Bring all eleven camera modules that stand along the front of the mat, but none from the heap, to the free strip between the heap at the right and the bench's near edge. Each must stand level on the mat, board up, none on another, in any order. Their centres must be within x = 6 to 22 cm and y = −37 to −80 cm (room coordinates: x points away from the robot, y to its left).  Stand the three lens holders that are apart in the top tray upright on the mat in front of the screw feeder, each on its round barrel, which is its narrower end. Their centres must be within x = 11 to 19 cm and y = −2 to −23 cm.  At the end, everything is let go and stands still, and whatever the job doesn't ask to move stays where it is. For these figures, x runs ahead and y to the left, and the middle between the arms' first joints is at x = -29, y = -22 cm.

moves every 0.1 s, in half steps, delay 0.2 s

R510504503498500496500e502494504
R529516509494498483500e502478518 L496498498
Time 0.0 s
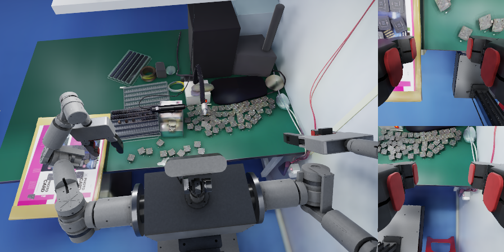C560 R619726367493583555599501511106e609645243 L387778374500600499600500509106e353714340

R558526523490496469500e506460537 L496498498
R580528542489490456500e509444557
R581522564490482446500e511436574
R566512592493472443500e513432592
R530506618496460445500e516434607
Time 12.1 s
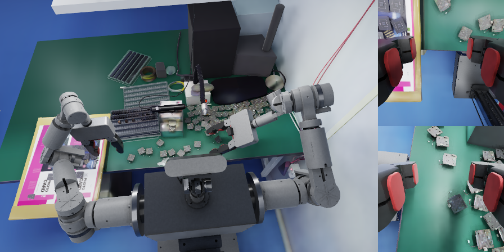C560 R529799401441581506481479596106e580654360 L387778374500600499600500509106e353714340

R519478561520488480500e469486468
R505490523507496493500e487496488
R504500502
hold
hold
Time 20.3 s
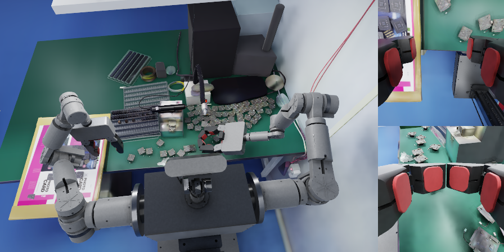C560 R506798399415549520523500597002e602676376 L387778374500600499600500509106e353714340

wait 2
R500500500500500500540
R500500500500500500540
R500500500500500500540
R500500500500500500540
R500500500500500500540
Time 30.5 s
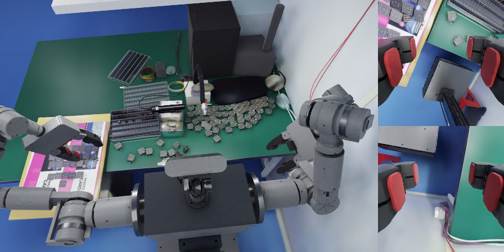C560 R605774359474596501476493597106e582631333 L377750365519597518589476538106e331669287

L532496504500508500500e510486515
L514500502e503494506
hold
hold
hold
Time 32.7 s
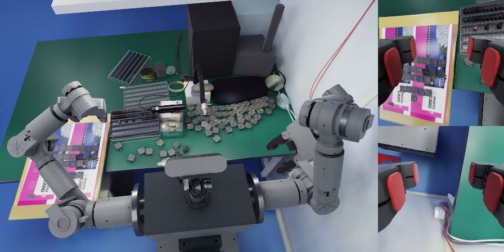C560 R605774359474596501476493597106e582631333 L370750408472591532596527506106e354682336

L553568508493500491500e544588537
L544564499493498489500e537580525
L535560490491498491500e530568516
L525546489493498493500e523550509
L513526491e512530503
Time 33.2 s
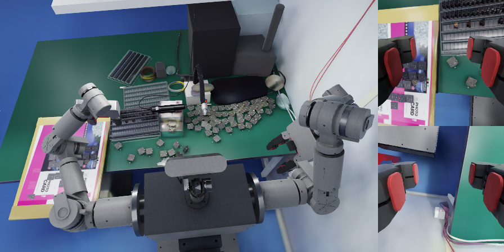C560 R605774359474596501476493597106e582631333 L383766410480594526598519505106e364702346

L504510496e504510500
hold
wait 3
L530512503502506500500e513510506
L608546505506518503500e552540518
L702576494510532499500e594572523
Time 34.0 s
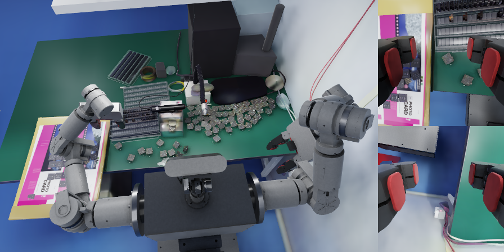C560 R605774359474596501476493597106e582631333 L386771409481595525598518504106e371710348

L764584467511540489500e617588516
L763568438510538481500e612582503
L684538441506526483500e575556495
L574512472503512492500e531522496
L513502495
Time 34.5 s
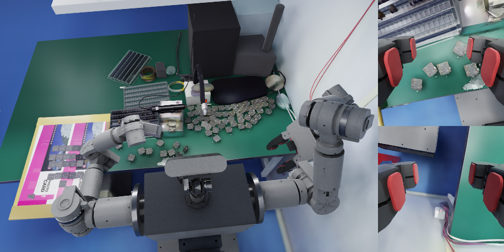C560 R605774359474596501476493597106e582631333 L445788400500593537596510475106e390725351

hold
hold
hold
L546514501500490486500e515522492
L651540504499470454500e548570469
L717548501496456431500e569602448
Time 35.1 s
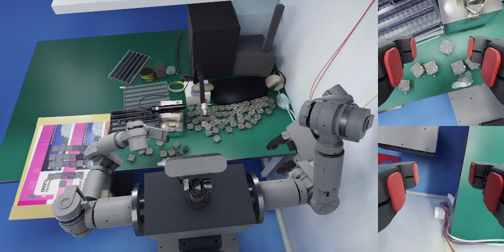C560 R605774359474596501476493597106e582631333 L448789401502592538597506479106e395731348

L678530497493462443500e560582451
L577510499497484475500e529534475
L514502500
hold
hold
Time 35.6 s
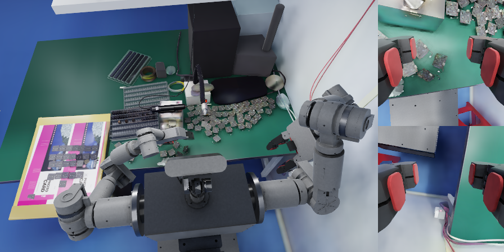C560 R605774359474596501476493597106e582631333 L482795400527588538595470502106e405744341

hold
L498510504
L497522506
L498518504
L500514500
L500516500e482496502
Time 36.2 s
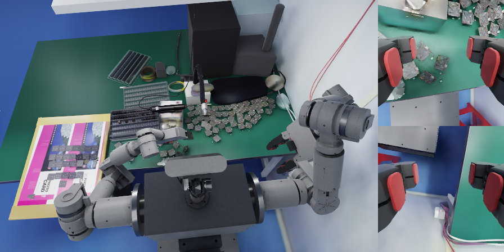C560 R605774359474596501476493597106e582631333 L481798401527588539595470501106e403745340

L500518500e479496504
L500518500
L500514500
L500508500
L512504503
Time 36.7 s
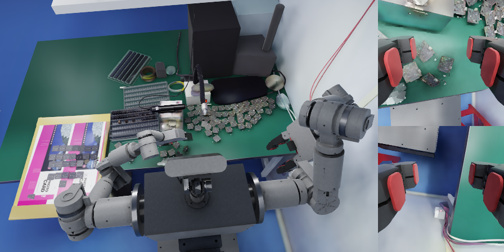C560 R605774359474596501476493597106e582631333 L481803401527588539595470501106e400746340

L522500505
L524500505e509482513
L524500505e506480515
L524500505
L526498505
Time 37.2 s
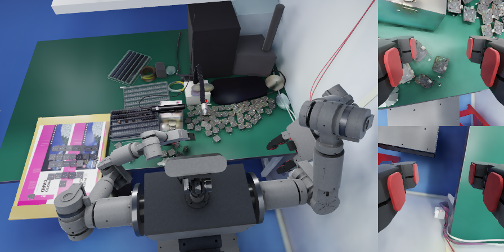C560 R605774359474596501476493597106e582631333 L485803402527588539595470501106e403744341

L526498505
L524500505
L516500504e499482512
L504476500e493470521
L496456498
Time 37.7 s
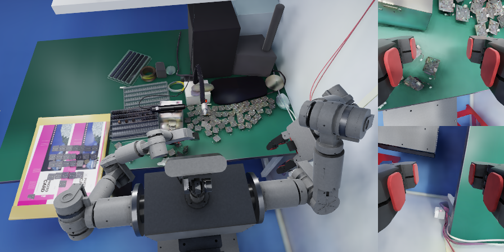C560 R605774359474596501476493597106e582631333 L491803403527588539595470501106e406741343

L504454500
L510456503
L510474499e504472515
L502494500e495482509
hold
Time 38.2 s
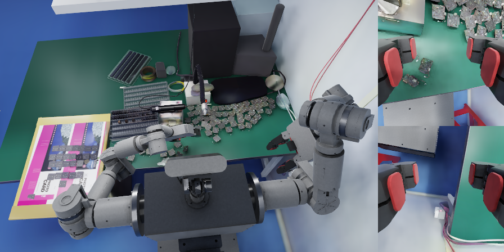C560 R605774359474596501476493597106e582631333 L492793403527588539595470501106e407734347

hold
hold
L477512489500508516500e507484507
L415532468502530553500e522446521
L357532463501542577500e529422528
L372512477500532564500e526434519
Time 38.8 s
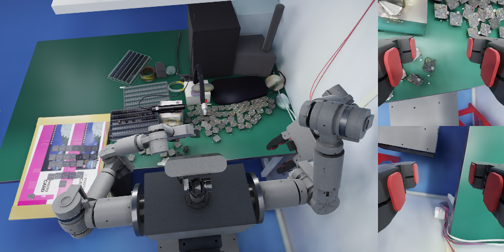C560 R605774359474596501476493597106e582631333 L485797400516591537599487491106e408729350

L440498493501512528500e515468508
L488498499
hold
hold
hold
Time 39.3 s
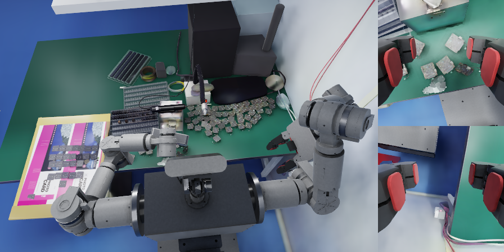C560 R605774359474596501476493597106e582631333 L468798397494593537596515478106e411720353

L500512500
L500524502
L500516502
L500512500
L500516500e494490503
L500518500e491488505
L500518498
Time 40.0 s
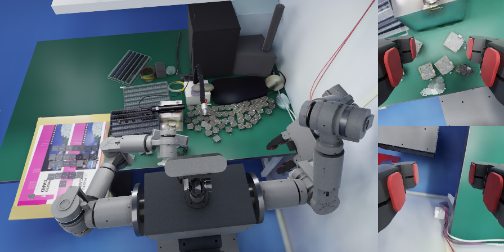C560 R605774359474596501476493597106e582631333 L468803397494593537596515478106e411721352

L500512500
L500508502
L510504497
L523500495e518482504
L525500495e522478505
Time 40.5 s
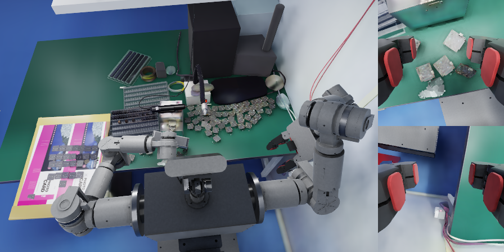C560 R605774359474596501476493597106e582631333 L468806397494593536596515478106e411720353

L525502495
L525500495
L525500493
L525500493
L523500495e520478502
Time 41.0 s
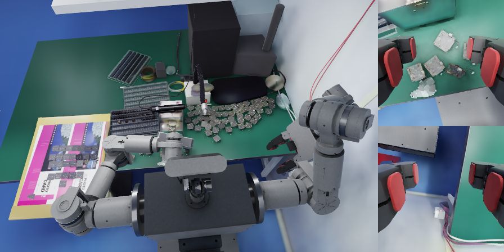C560 R605774359474596501476493597106e582631333 L475806396494593537596515478106e415717353

L514500498e510476503
L502476500
L496456502
L504452500
L510456497
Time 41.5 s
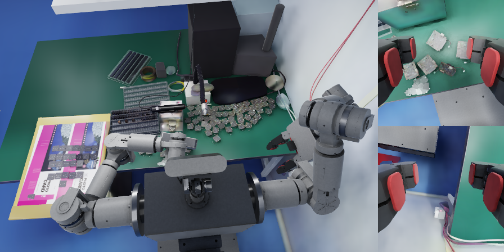C560 R605774359474596501476493597106e582631333 L478801395494593537597514479106e419712353

L508476497e508468503
L502496498e502480502
hold
hold
hold
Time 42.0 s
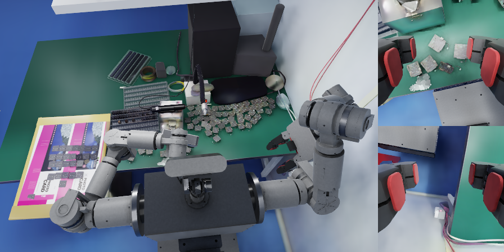C560 R605774359474596501476493597106e582631333 L480796395494593537596515478106e420706354

hold
L500500500498498500500e500498500
L498504498496488496500e498494502
L497510494495476491500e492490503
L497512492493466487500e490484503
L497514490492456483500e485482504
L499514488490448481500e483480504
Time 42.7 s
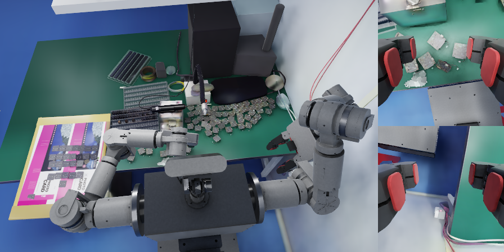C560 R605774359474596501476493597106e582631333 L480797393494594532599508493106e419704354

L501512488488444479500e483476504
L505508491486440478500e481474504
L509504491486438478500e486476502
L513500491488438479500e484476502
L513498495488442480500e486476502
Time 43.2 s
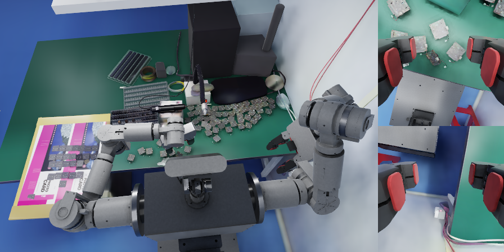C560 R605774359474596501476493597106e582631333 L480800390499598520589492545106e415698355

L514494500490448483500e488478501
L516492500492456485500e492482501
L514494502493466489500e494488499
L508496503495480493500e498492500
L504498500498494498500e498496500
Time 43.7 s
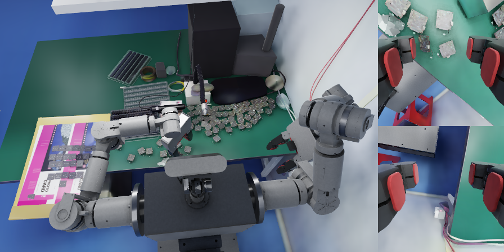C560 R605774359474596501476493597106e582631333 L484799390507599512557486581106e412694356

hold
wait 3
L498510502
L496522502
L498516502
L500512502
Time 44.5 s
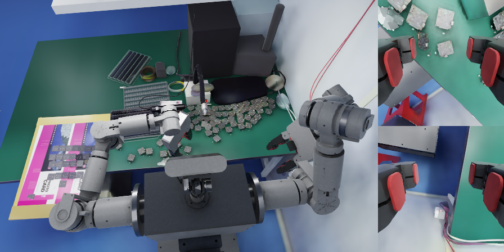C560 R605774359474596501476493597106e582631333 L483801390507599512556486582106e411694356

L500514502
L500518500
L500518500
L500512500
L500508500
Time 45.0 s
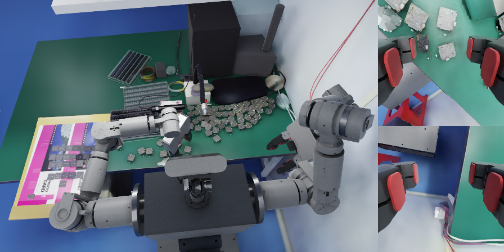C560 R605774359474596501476493597106e582631333 L483805390507599512556486582106e411696356

L507504511
L512502520e518490498
L512500521e521488496
L514498520
L514500522
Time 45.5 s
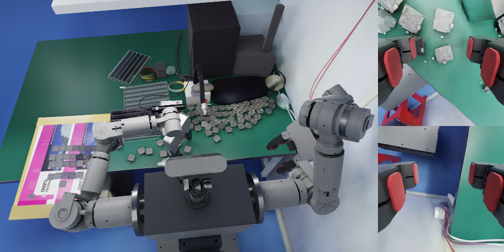C560 R605774359474596501476493597106e582631333 L485807393507599512556486582106e414696356

L514500522
L514500520
L512500518
L507500511
L502478502
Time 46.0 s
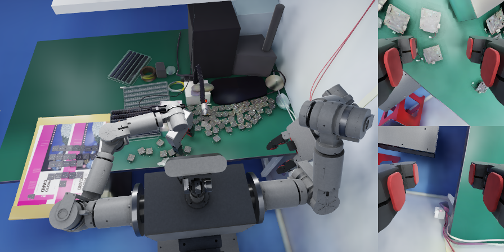C560 R605774359474596501476493597106e582631333 L488806399507599512556486582106e419695355

L500456496
L502452504
L505456509
L503476506e511476495
L502494500e502484498
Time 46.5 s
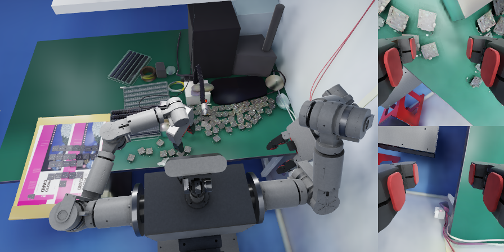C560 R605774359474596501476493597106e582631333 L489798400507599512555486582106e421692354

hold
hold
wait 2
L494498499e494498501
L478492497498506502500e481494504
L456484497496514502500e467492506
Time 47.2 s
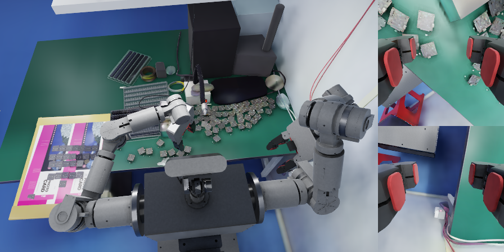C560 R605774359474596501476493597106e582631333 L489797400507599512556486582106e420689354

L436476495494522501500e446488510
L423470491492526503500e439484507
L413466484492530501500e431482504
L408460479492534499500e417482502
L404456477492536499500e418482496
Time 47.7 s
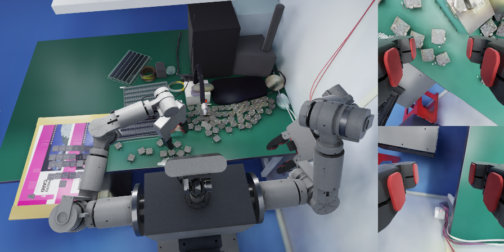C560 R605774359474596501476493597106e582631333 L472790398507600505572491568106e408686355

L407454473494538497500e417482490
L411456469494538497500e417484486
L417458468495534495500e427486483
L427464469496530496500e430488482
L441470473498526496500e446492484
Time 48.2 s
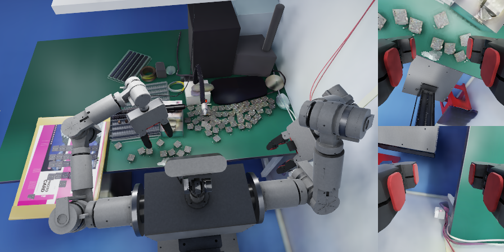C560 R605774359474596501476493597106e582631333 L448779390510599496591492540106e387681353

L456476479498520496500e459494485
L475486487498510498500e477496491
L491496495e494498497
hold
hold
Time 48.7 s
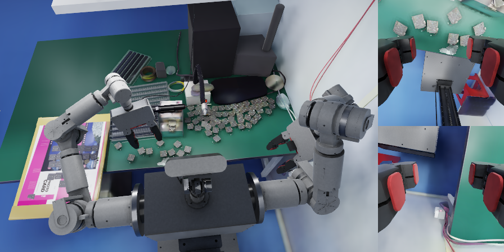C560 R605774359474596501476493597106e582631333 L438774386512599493596490526106e376680350

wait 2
L494502503500502500500e496502500
L478512514502506498500e482510496
L457526525504510496500e465522490
L436538535507512495500e450530484
L417546539507516495500e440536479
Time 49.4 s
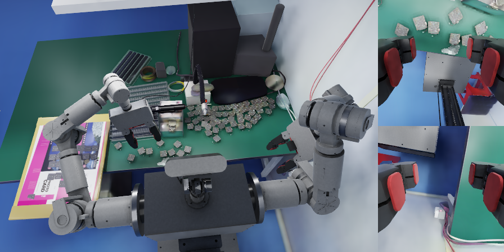C560 R605774359474596501476493597106e582631333 L434776388513599494597489521106e372682348

L401556537507518495500e437540472
L392560530508518497500e435542466
L385560521508518499500e438540463
L390558511506516501500e446534461
L403552505506514503500e456528465
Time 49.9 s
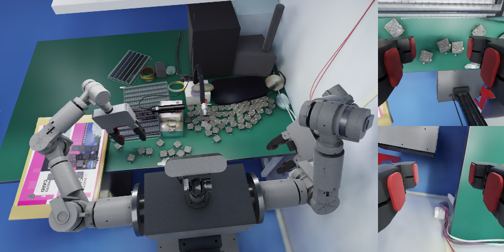C560 R605774359474596501476493597106e582631333 L408790397516599499599484503106e358691341

L423542501504510502500e467522472
L454524499502506502500e480514482
L482508498e493506493
L496502500
hold
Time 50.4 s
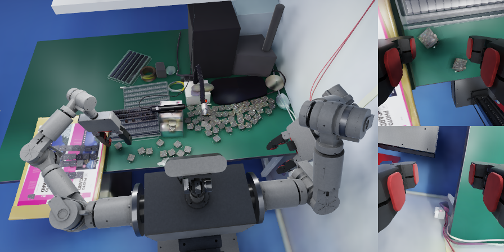C560 R605774359474596501476493597106e582631333 L390799397513599501599487495106e349697335

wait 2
L500512502
L498524504
L497528506
L497528506
L498516504
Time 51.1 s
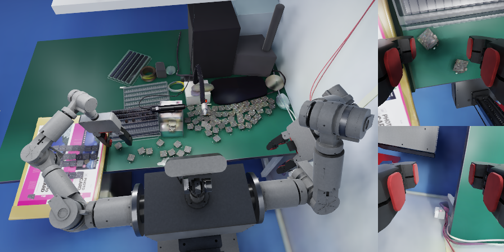C560 R605774359474596501476493597106e582631333 L391803397514599500599486495106e349698335

L498514500
L500518500
L500520500
L500520500
L502516500
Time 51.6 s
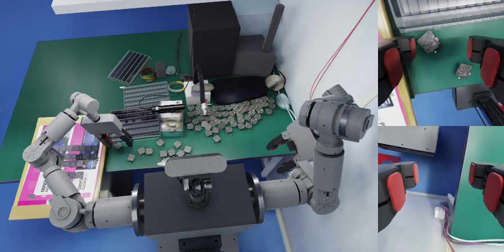C560 R605774359474596501476493597106e582631333 L391808398514599500599486495106e349701335

L504514500
L512508501
L520502500
L524500501
L526500501
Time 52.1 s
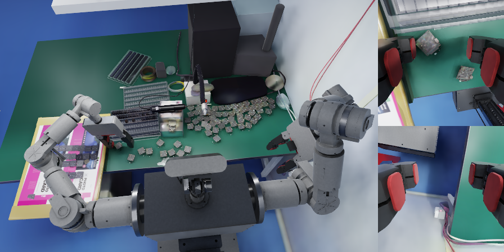C560 R605774359474596501476493597106e582631333 L392810398514599500599486495106e350702336

L524500501
L524500501
L524500501
L524500501
L524500501
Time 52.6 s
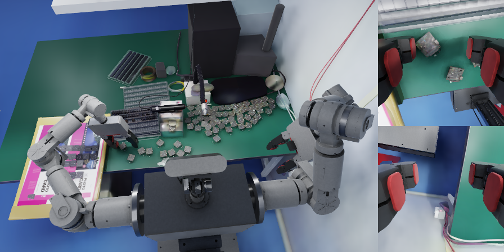C560 R605774359474596501476493597106e582631333 L399811398514599500599486495106e352702338

L524500501
L510480501
L498460500
L491454493
L484454486
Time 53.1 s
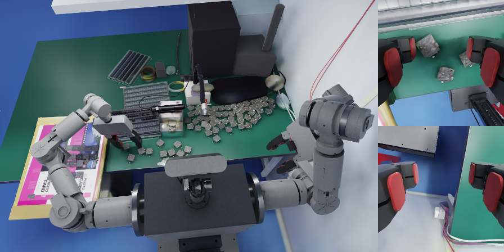C560 R605774359474596501476493597106e582631333 L403806398513599501599487494106e353700339

L482452484
L484452484
L491474491
L496494498
hold
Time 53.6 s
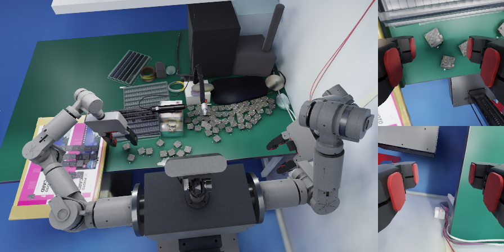C560 R605774359474596501476493597106e582631333 L400795396514599501599486494106e351696337

hold
R492504503e501502506
R468516512499498506500e502510520
R435532523498494514500e505522543
R400548529496492520500e503532557
R369558535497494526500e504544567
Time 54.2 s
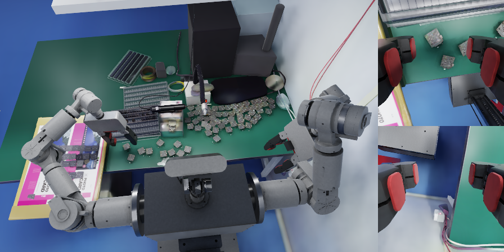C560 R598777361469595499474493596106e582634338 L400795395514599501599486494106e351695336

R343564534496496532500e505556577
R317564529494500538500e506568583
R303558527493506541500e507580581
R296552524493512545500e509592582
R297538529493518545500e511598574
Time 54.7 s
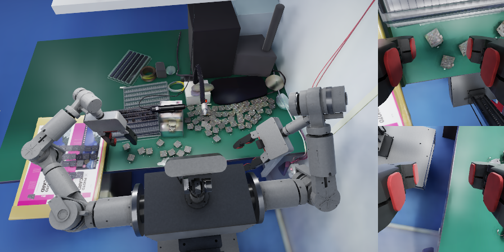C560 R554793369442581495475489596106e583649356 L400795395514599501599486494106e351695336

R309528532491524543500e511602564
R332520543489528541500e512604554
R359516548488532537500e513604544
R389516551488534531500e512594534
R415514554489534523500e511580523
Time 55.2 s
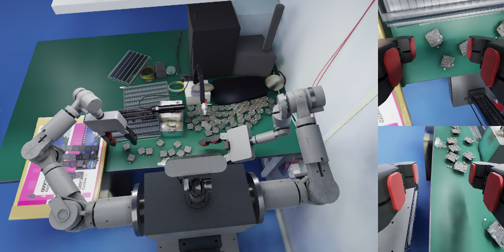C560 R507800380415553506502492600106e586674372 L400795395514599501599486494106e351695336

R444514550490530517500e508564515
R466514536492522513500e507552509
R483508524497514508500e505532505
R495504507e502510502
hold
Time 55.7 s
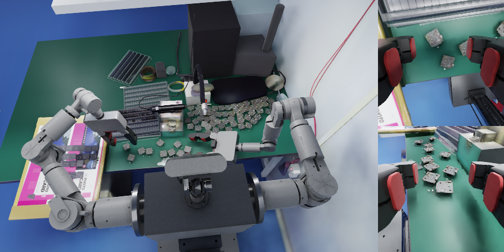C560 R493804390411541523525501597106e588690376 L400795395514599501599486494106e351695336

hold
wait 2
R496512502500502500470
R494522503500506500470
R496516502500506500506
R498518500498502500511
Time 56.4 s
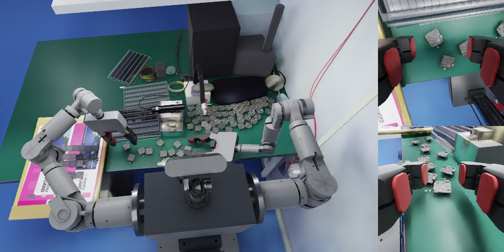C560 R492806392412540526528501596075e588694377 L400795395514599501599486494106e351695336

R500524502
R500526500500500500505
R500526498500500500511
R500516498
R500506500
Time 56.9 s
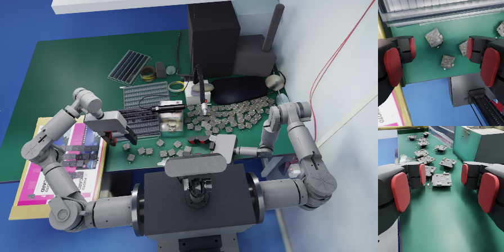C560 R492811392412540526529501596074e588699377 L400795395514599501599486494106e351695336

R500502500500500500460
R500500500500500500460
R500502500500500500469
R500502500500500500474
R500502500500500500486
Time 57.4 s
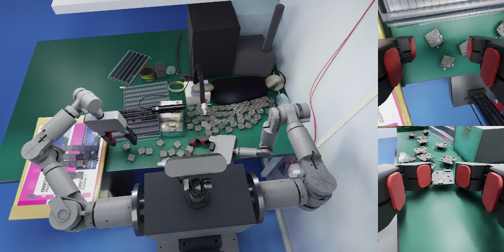C560 R492812392412540526529501596024e588700377 L400795395514599501599486494106e351695336

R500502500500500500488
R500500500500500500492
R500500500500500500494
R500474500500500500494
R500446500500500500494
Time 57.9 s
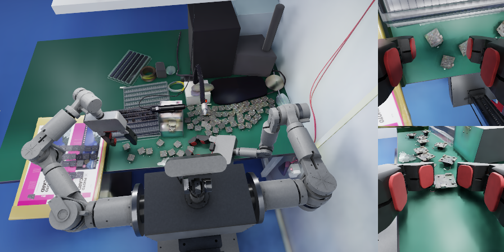C560 R492812392412540526529501596018e588698377 L400795395514599501599486494106e351695336

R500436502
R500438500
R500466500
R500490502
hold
